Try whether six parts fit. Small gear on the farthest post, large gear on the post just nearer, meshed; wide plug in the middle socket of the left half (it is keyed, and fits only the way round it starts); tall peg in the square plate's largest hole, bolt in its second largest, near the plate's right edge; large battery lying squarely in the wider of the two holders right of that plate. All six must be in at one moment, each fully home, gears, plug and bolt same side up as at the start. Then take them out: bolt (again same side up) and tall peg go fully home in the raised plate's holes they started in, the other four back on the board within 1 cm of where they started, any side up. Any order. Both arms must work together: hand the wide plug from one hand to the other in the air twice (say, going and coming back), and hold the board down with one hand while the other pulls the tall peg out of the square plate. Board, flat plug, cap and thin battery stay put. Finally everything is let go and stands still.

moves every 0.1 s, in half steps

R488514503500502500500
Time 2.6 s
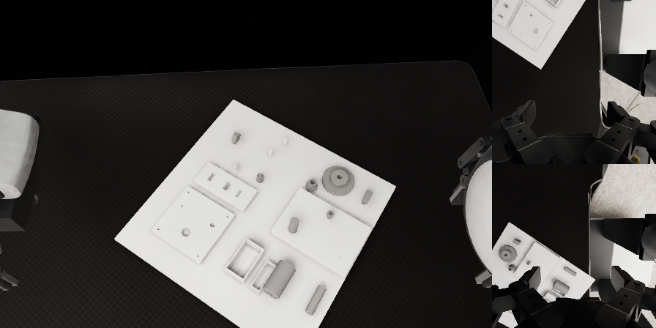C560 R561618294502600497504497400085e564532177 L438616292501600500502500400085e439533173

R473526505500504500500
R455550507500512500500
R439572509500518500500
R439578507498520500500
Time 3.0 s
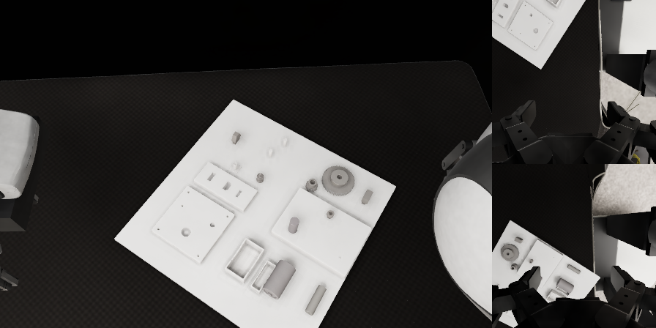C560 R556623295502600499500499400085e563531178 L438616292501600500502500400085e439533173

R439586507498522502500
R439588509498524502500
R437590509498526502500
R435592509498526502500
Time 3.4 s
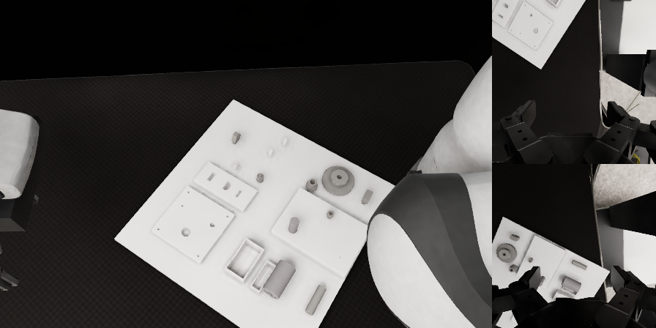C560 R548634297502600500489500401085e562529185 L438616292501600500502500400085e439533173

R433594509498526502500
R435592507498526502500
R435594507498528502500
R435594507498528502500
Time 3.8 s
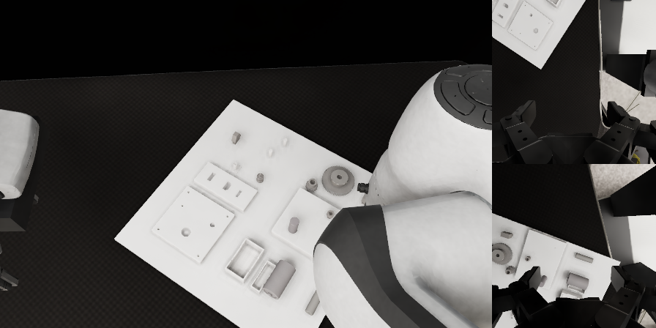C560 R540645298502600501477501403085e560526195 L438616292501600500502500400085e439533173

R435594507498528502500
R435596505496526504500
R435596505496526504500
R437596505496526504500
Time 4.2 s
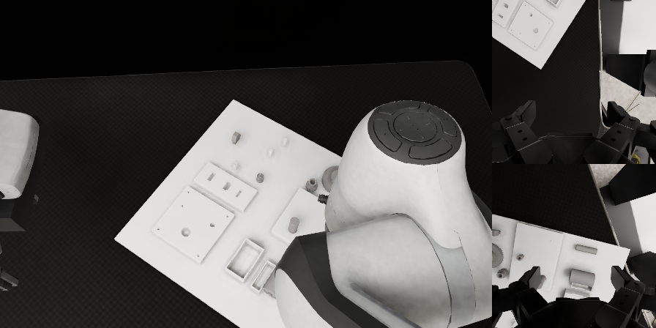C560 R532657300502600501466502406085e557525208 L438616292501600500502500400085e439533173

R437596507496528504500
R437596509498528504500
R438594513498526502500
R456570513496518500500
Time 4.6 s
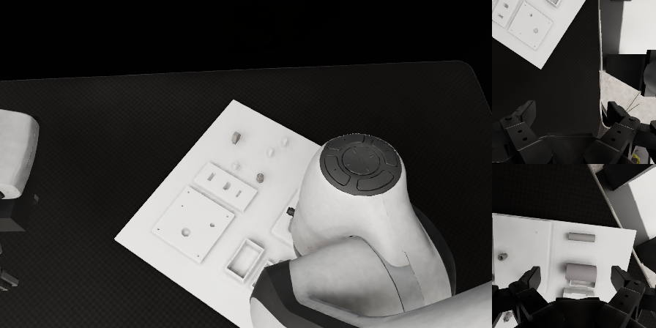C560 R523669300501600501454502411085e555525222 L438616292501600500502500400085e439533173

R462566514496516502500
R468558515498514502500
R470556515498514502500
R473554511498512500500
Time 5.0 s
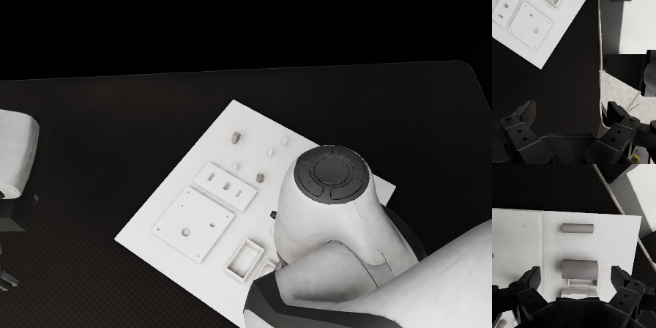C560 R519676301500600501449501414085e554527233 L438616292501600500502500400085e439533173

R475548509498510502500
R481538508498508502500
R487534507
R489530507
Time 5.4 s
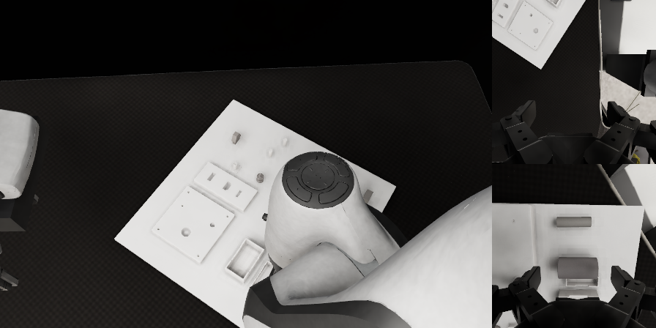C560 R516680302500600500446500416085e554529239 L438616292501600500502500400085e439533173

R491530505
R489532505
R488534503
R488532503
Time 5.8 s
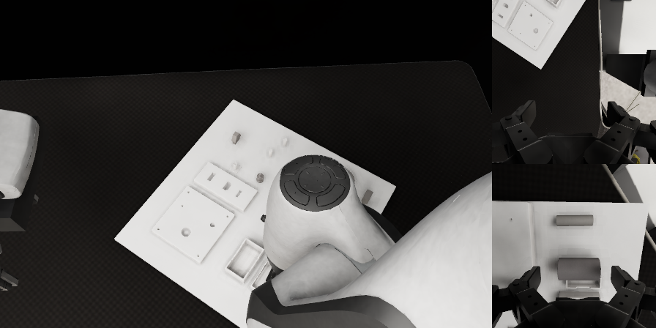C560 R516683302500600501446500416085e554531242 L438616292501600500502500400085e439533173

R488526503
R492522503
R494516503
R494514503
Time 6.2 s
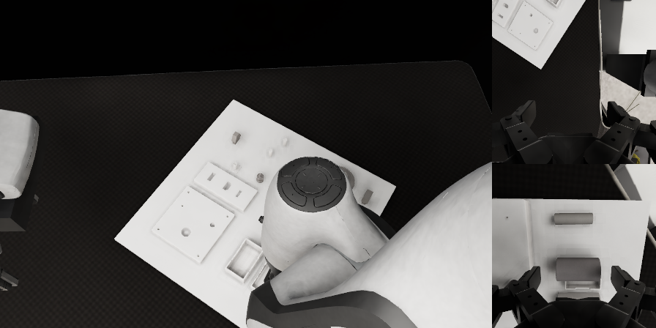C560 R515684302500600500446500416085e553531244 L438616292501600500502500400085e439533173

R494514501
R494514501
R494514499
R496510500
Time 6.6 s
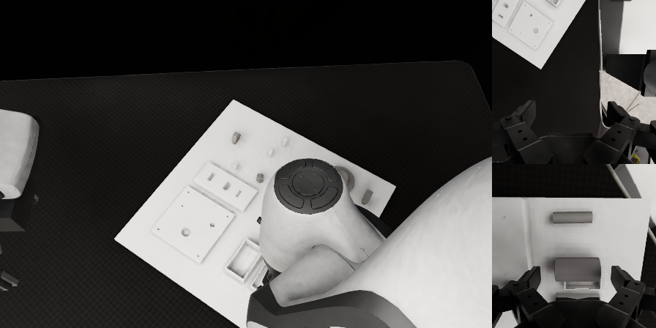C560 R515685302500600500446500416085e553532245 L438616292501600500502500400085e439533173

R498506502
hold
hold
R502496500
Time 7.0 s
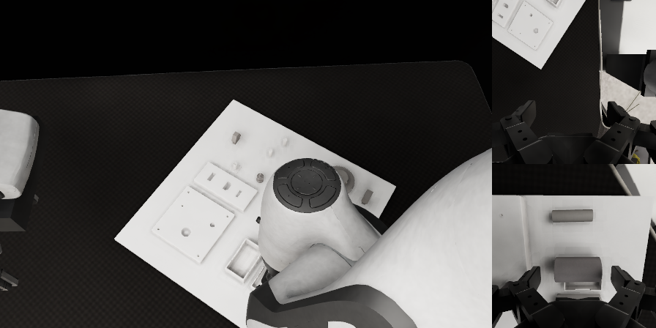C560 R514686302500600500445500416085e553533246 L438616292501600500502500400085e439533173

R502496498
R502496498
R502496498
R502496498
R502496498
R502496498
R502496498
R502496498
R502496498
R502496498
R502496498
R502496498
R502496498
R502496498500500498460
R502498498500500498460
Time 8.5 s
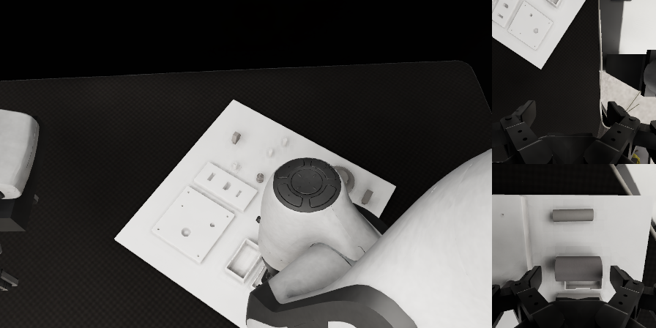C560 R514686303500600500445500416075e553533246 L438616292501600500502500400085e439533173

R502498496500500498460
R502500496500500498460
R502500496500500500460
R502502496498500500460
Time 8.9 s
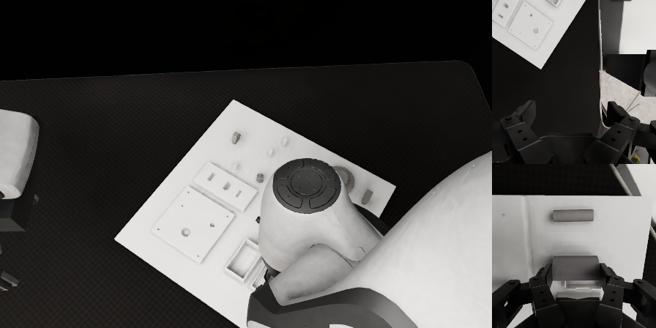C560 R514686303500600500446500416055e553532246 L438616292501600500502500400085e439533173

R500500498498500500460
R500500498
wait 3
R500492498
R500484500
R496476502
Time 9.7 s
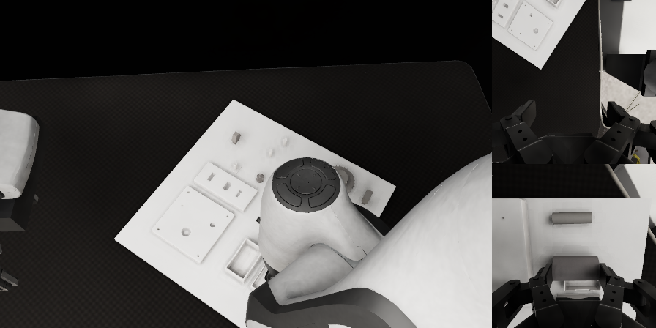C560 R515685302501600499445500417055e553532245 L438616292501600500502500400085e439533173

R493468505
R478462516
R463456526
R452460535
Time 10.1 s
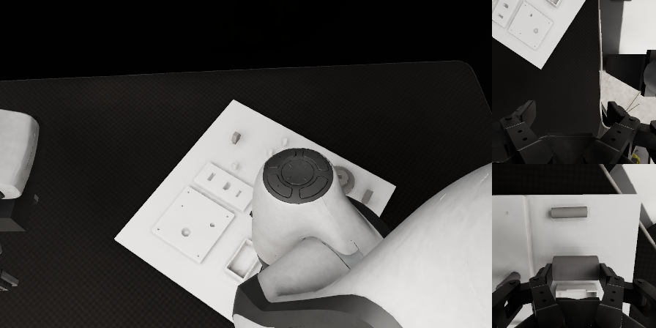C560 R512680303501600500444500417055e553530241 L438616292501600500502500400085e439533173

R445468538
R448478536500500502490
R452488531
R457494525
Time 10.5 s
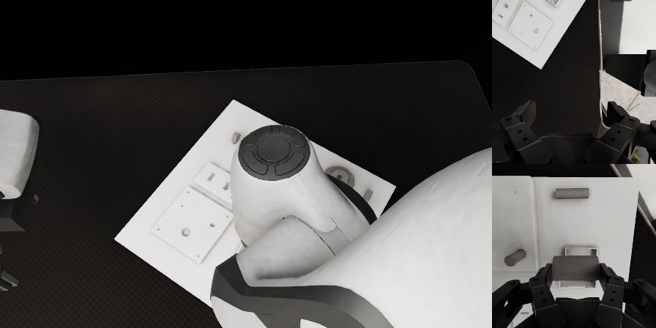C560 R506675307501600501446502416055e552530240 L438616292501600500502500400085e439533173

R461504522
R466512518
R466520518
R466524518
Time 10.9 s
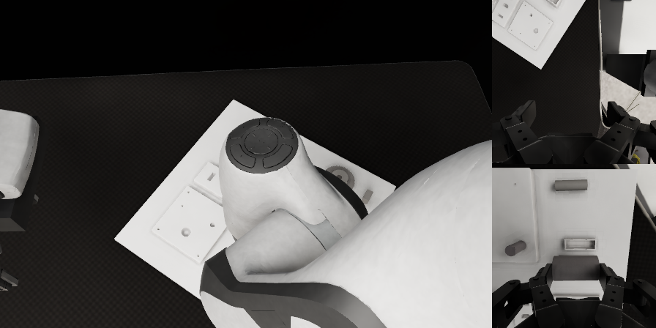C560 R504674308501600501445502416055e551530240 L438616292501600500502500400085e439533173

R466528520
R470528521
R476526519
R482524518
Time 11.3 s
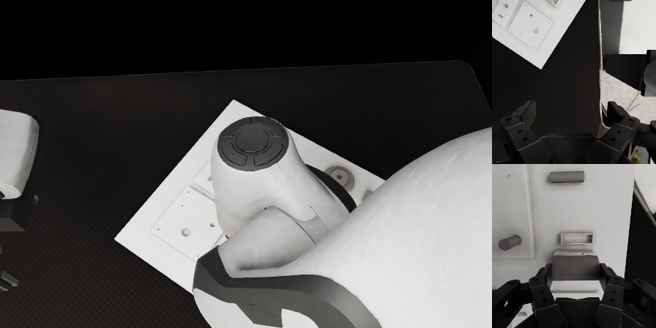C560 R501675309500600501445501417055e551531242 L438616292501600500502500400085e439533173

R486520519
R488518517
R490518515
R493516509
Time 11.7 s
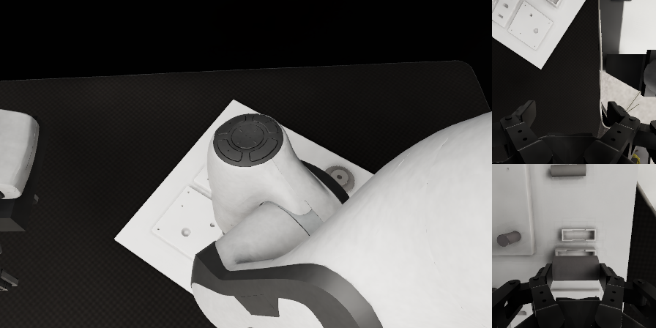C560 R500676310500600500445500417055e550532245 L438616292501600500502500400085e439533173

R495510506
R498504502
hold
R500494498
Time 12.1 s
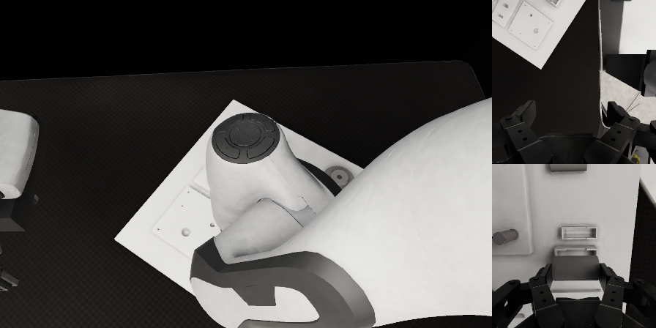C560 R499678311500600499445499417055e550534247 L438616292501600500502500400085e439533173

R502492498
R502492498
R504492498
R504492498
R504492498
R504494498
R504494498
R504496496
R504498496
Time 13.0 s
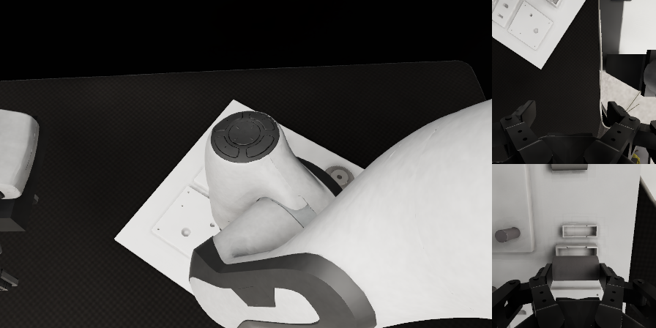C560 R499677312500600500445500417055e550533247 L438616292501600500502500400085e439533173

R505500494
R505502494
R502502496
hold
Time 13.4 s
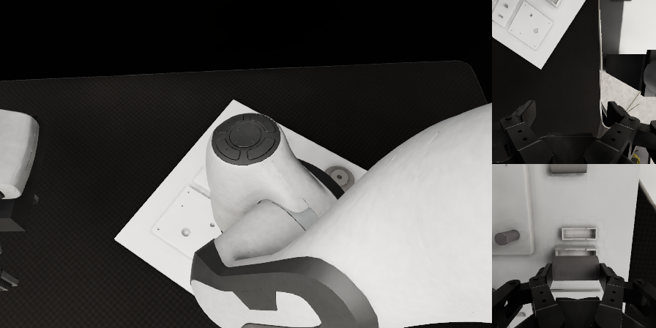C560 R500677311501600500445500417055e550533246 L438616292501600500502500400085e439533173

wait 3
R498504502
R498510502
R498516502
R498520502
R496520502
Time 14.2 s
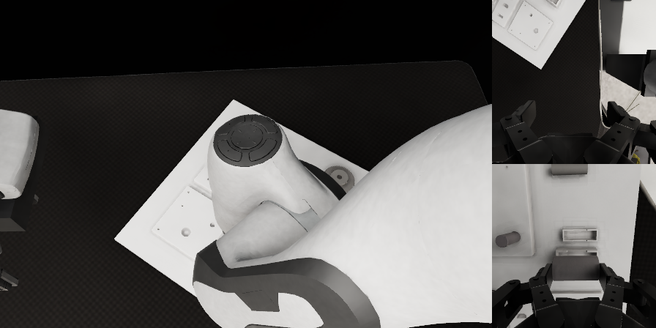C560 R500678311501600500444500417055e550533246 L438616292501600500502500400085e439533173

R492522501
R490524503
R490524503
R490526503
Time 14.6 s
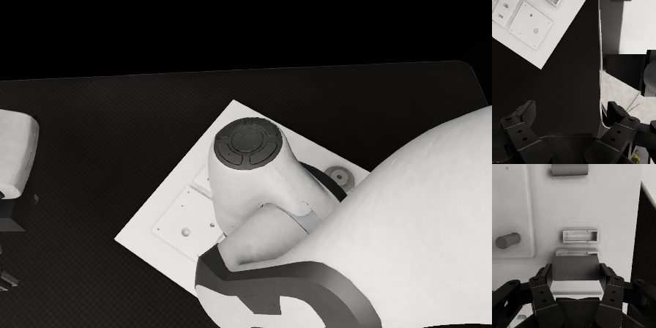C560 R501678311501600501444501417055e550533246 L438616292501600500502500400085e439533173

R490526503
R490528503
R490526503
R487524505
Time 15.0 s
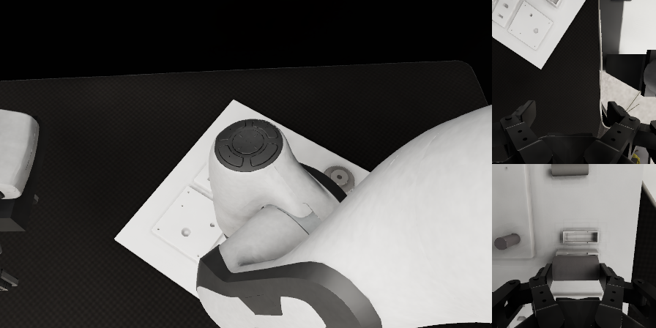C560 R501679311501600501444501417055e550533247 L438616292501600500502500400085e439533173

R487524505
R487522505
R489520505
R491514505
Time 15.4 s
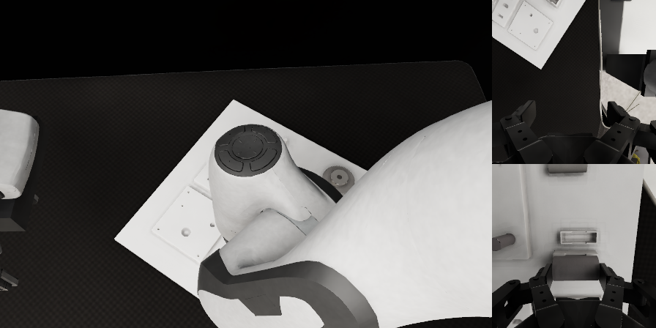C560 R500681310501600500445500417055e550534249 L438616292501600500502500400085e439533173

R493508507
R495500509
R497496506
R500496502
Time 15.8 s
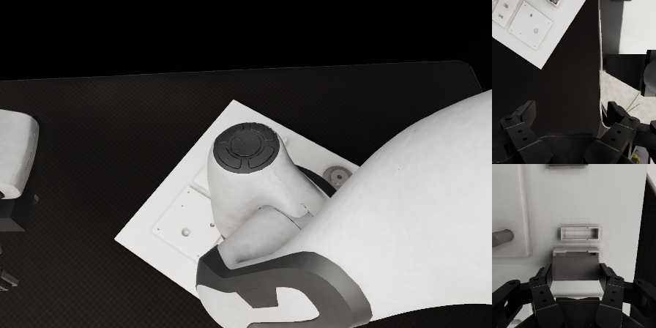C560 R499682311500600500445500417055e549535250 L438616292501600500502500400085e439533173

R502496498
R502496496
R502496496
R502496496
R502496496
R504496498
R504496498
R504496498
R504496498
R504496498
R502496498
R502496498
R502496500
R502496500
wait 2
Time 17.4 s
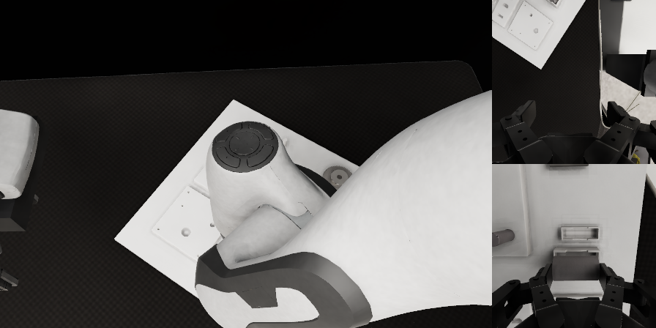C560 R499682311500600500445500417055e549535250 L438616292501600500502500400085e439533173

R506500505
R509502509
R509508509
R509514509
R509518509
R509522509
R507526509
R507530509
R507534511
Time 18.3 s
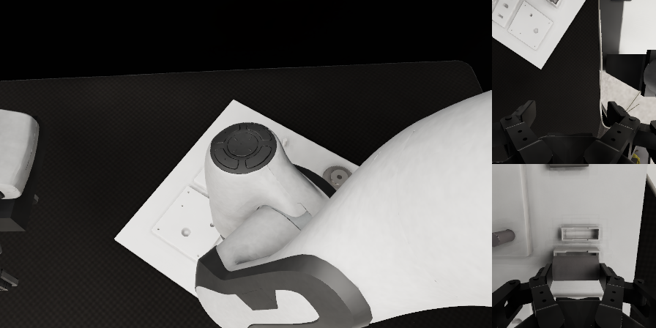C560 R499682311501600500445501417055e549535250 L438616292501600500502500400085e439533173

R507538511
R507538511
R505538513
R502534514
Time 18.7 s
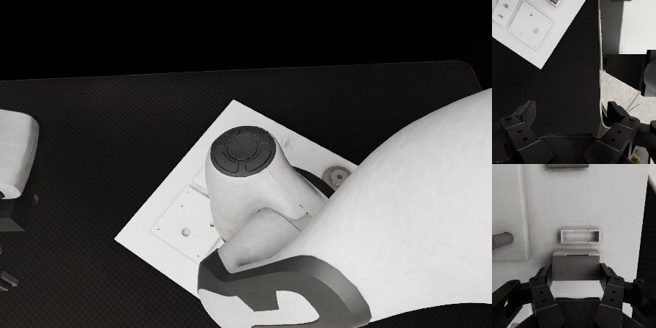C560 R500683311502600500445501417055e549536251 L438616292501600500502500400085e439533173

R503532512
R503532512
R505532513
R505530513
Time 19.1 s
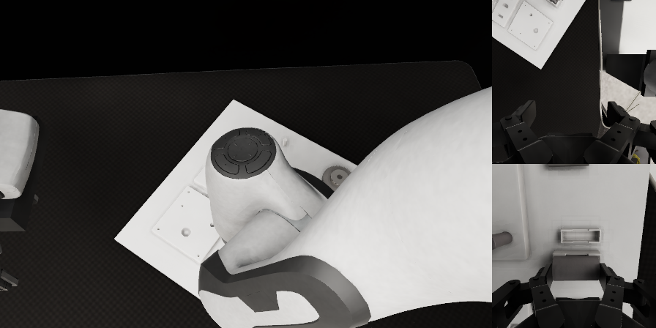C560 R500684311501600500445501417055e548536251 L438616292501600500502500400085e439533173

R505528513
R505524513
R505518511
R503512510
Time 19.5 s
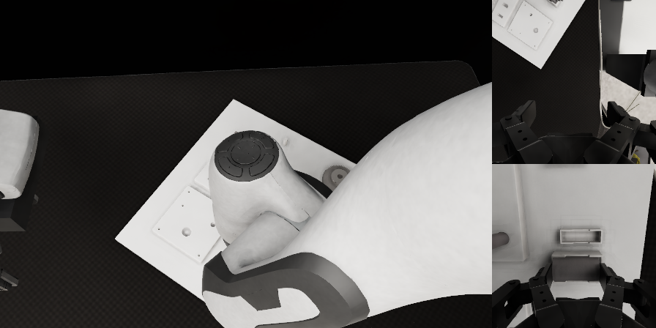C560 R500686311501600500445500417055e548537253 L438616292501600500502500400085e439533173

R503512510
R502506504
R500498500
R500498500500500502530
R500498500500500502530
R500498500500500502530
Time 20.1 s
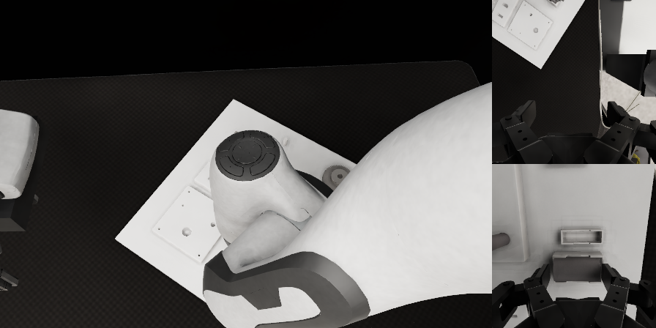C560 R501686312501600500444501417069e548537253 L438616292501600500502500400085e439533173

R498498500500500502522
R491498495500498502510
R489496493
R489496493
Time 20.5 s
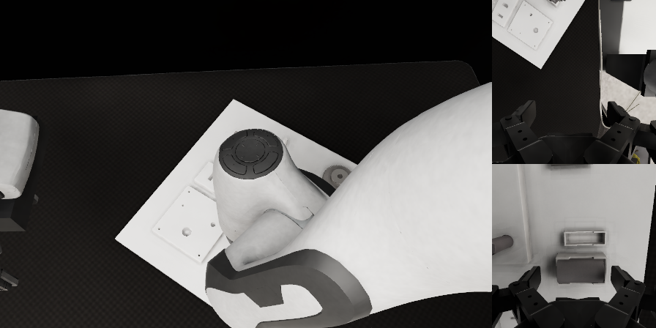C560 R501686312501600500444501417085e548537253 L438616292501600500502500400085e439533173

R491498493
R492498495
hold
hold
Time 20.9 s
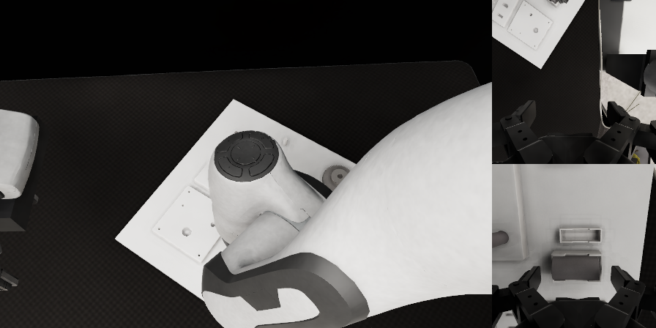C560 R500686311500600500445501417085e548537253 L438616292501600500502500400085e439533173

hold
R504486500
R502472500
R502460498
R504446498
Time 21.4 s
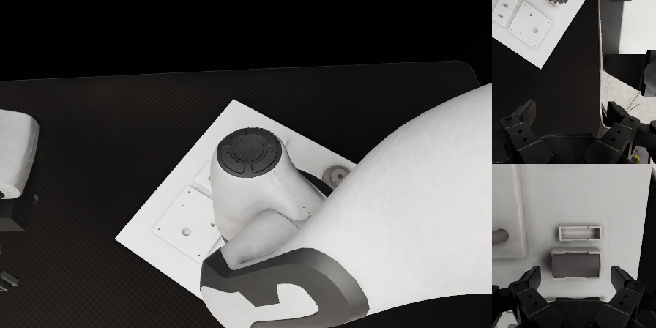C560 R499684312499600500445499417085e549536252 L438616292501600500502500400085e439533173

R521434506500496498500
R539428514500492496500
R565440527500488496500
R583456535501486494500
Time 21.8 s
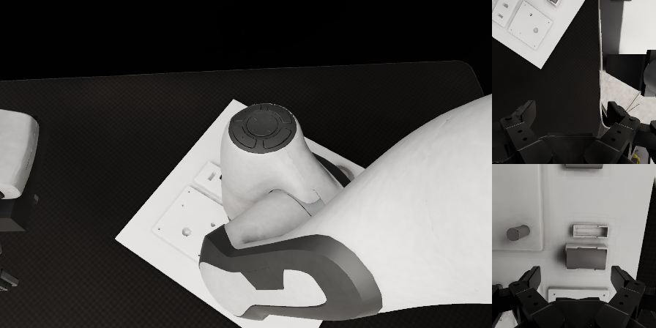C560 R503677316498600501449500414085e552534248 L438616292501600500502500400085e439533173

R589470536498484496500
R587490534498484496476
R579500531498484496476
R567506528498486496478
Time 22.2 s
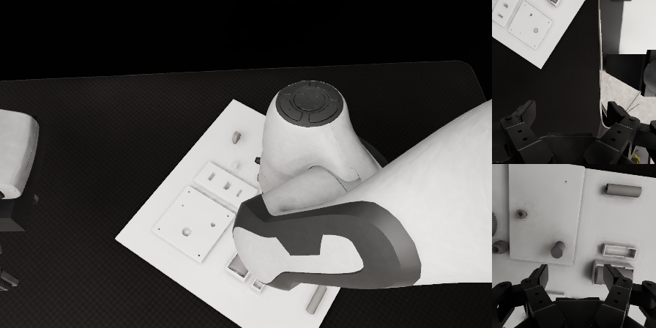C560 R515676322499600501456500410064e555533248 L438616292501600500502500400085e439533173

R546506519498490496494
R529518513498494498493
R517526508498496498493
R511532509498498498494
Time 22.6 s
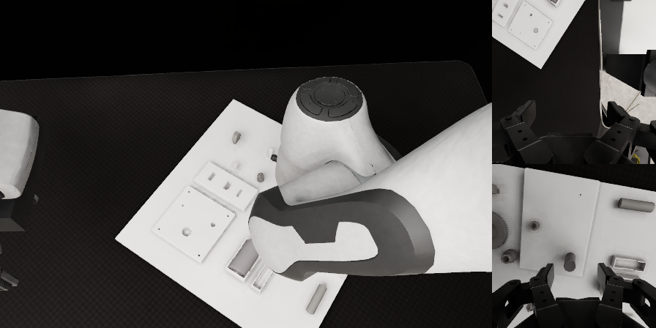C560 R520677324499600500459500409054e557533249 L438616292501600500502500400085e439533173

R509530511
R507528511
R505526513
R503524512
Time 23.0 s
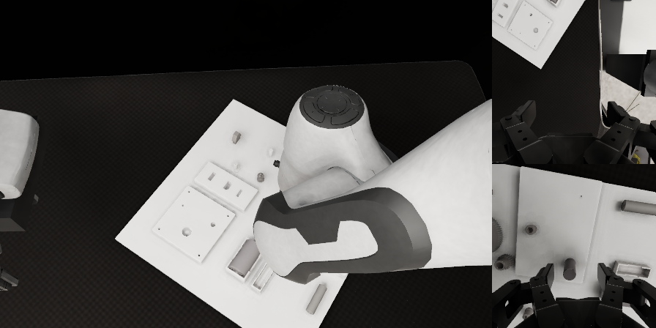C560 R521681323498600500459499409054e557535252 L438616292501600500502500400085e439533173

R500524514
R500522514
R498518514
R499512512
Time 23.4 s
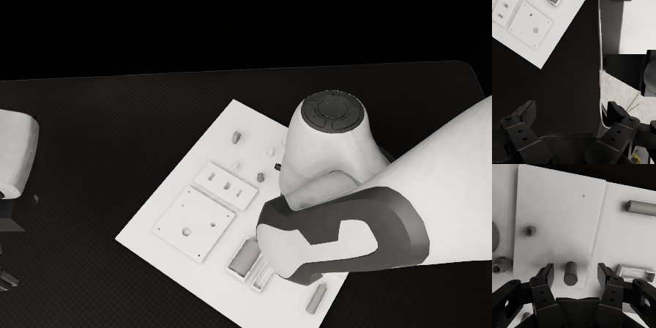C560 R521684324498600499460499408054e557536254 L438616292501600500502500400085e439533173

R499508512
R499504512
R499502512
R499502512
